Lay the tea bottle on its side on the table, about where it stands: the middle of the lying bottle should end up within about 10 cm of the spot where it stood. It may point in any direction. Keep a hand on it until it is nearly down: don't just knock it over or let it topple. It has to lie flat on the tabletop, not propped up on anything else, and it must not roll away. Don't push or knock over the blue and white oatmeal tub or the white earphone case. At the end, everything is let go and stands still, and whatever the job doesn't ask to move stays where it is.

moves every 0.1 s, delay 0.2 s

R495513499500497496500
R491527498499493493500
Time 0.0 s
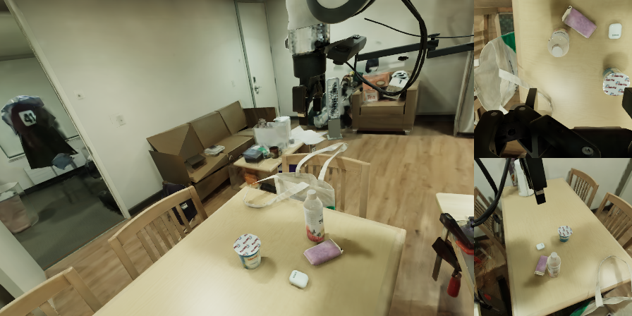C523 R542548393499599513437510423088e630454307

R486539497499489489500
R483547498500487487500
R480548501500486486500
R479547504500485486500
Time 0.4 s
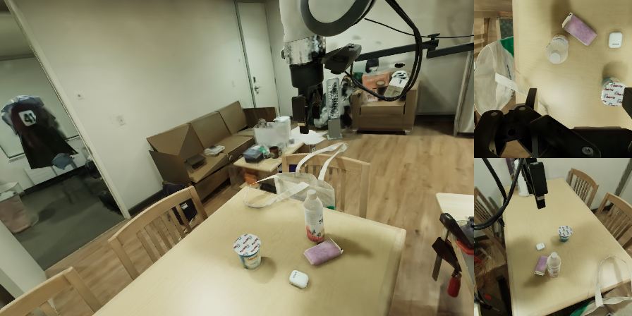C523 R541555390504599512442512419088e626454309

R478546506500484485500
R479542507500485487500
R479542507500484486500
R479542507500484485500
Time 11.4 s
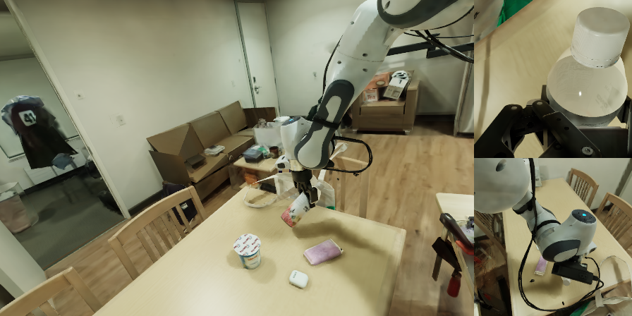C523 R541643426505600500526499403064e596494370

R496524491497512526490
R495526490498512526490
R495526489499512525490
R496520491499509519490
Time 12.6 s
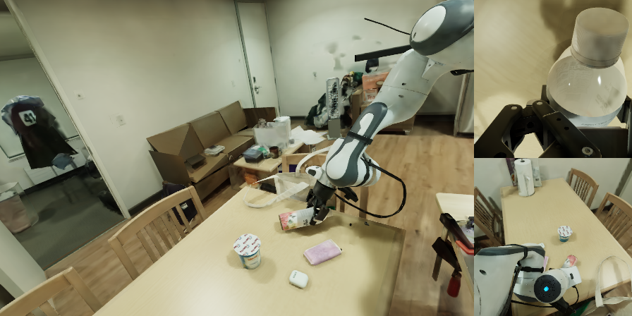C523 R539659422453588497502498400064e628517387

R499508496
R500506498
R500504499
R500503499
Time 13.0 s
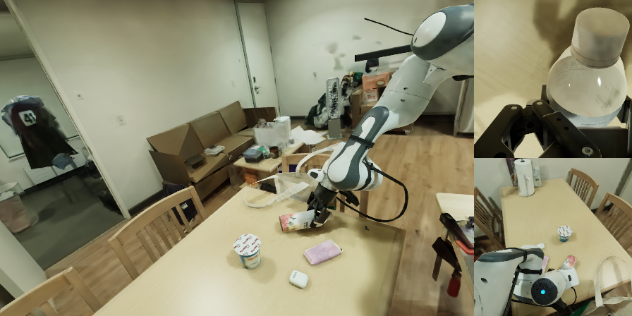C523 R539662421450587498501498400064e629520388

R500503499
R500503498
R501503497
R502503497
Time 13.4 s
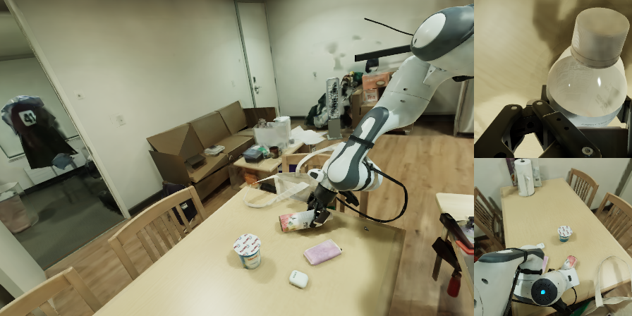C523 R539662421450586498500498400064e629521388

R503503497
R503502497
R503501498
R503500498
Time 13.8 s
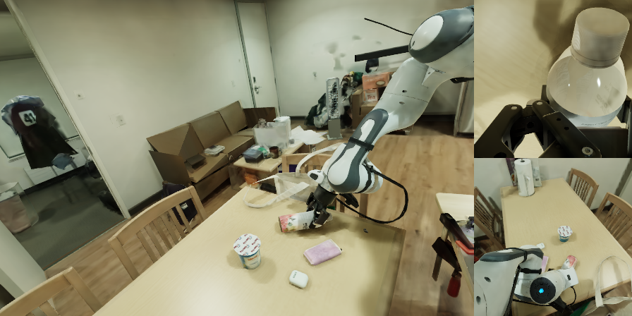C523 R538663421449586500500500400064e628521388

R503500498
R503500498
R503500498499500499524
R503500498499500499524
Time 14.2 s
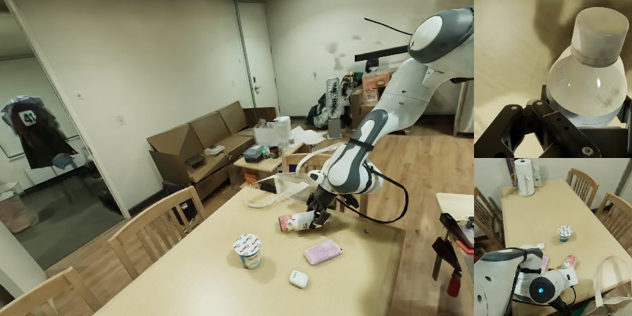C523 R538663421450586500501501400064e628521388

R503500498499500499524
R501498500499500500518
R499496502500500500509
R498496502
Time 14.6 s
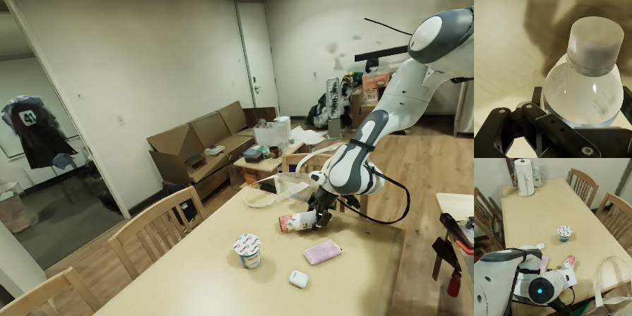C523 R539664420450587500501500400079e628521388

R498496502
R498497500
R498498499
R498499499
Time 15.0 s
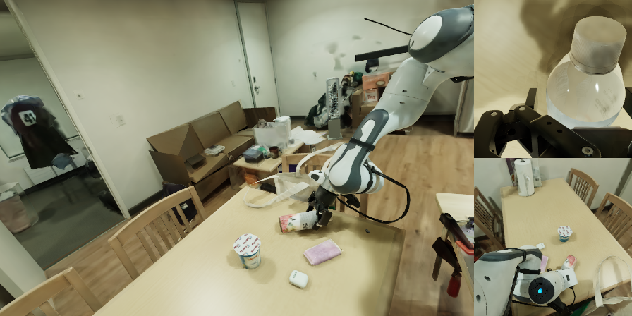C523 R540663420450587500501501400088e628521388

R498500499
hold
R503488499
R508476500
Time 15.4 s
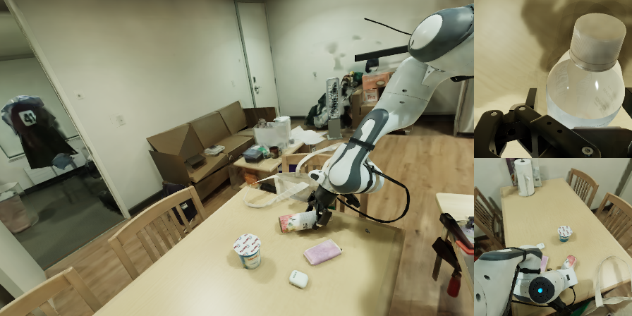C523 R539663420450587500501501400088e628520388

R513455500
R517439500
R518428498
R518423496
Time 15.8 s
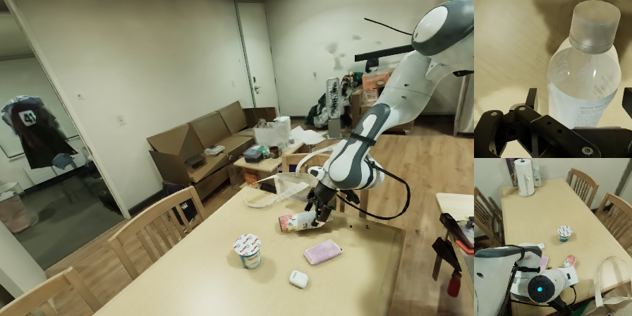C523 R539657421450586500500501400088e630515386

R515444494
R513466494
R509486495
R504496497
